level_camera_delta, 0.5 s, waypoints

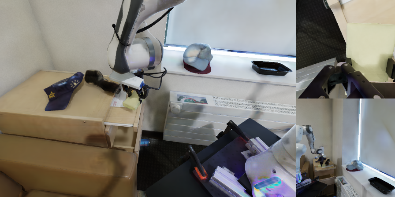R -36 455 543, 0 100 0, -88 0 47, 57. Camera 485, 4 63 77, 100 -6 0

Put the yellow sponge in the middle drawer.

R593521517499463501459
